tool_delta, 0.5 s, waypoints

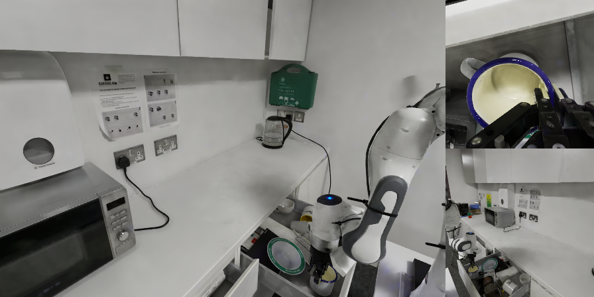R 351 735 560, 4 100 -5, -78 0 -63, 9. Camera 612, 0 36 93, 100 0 0

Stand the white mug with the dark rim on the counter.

R474517370500501502491
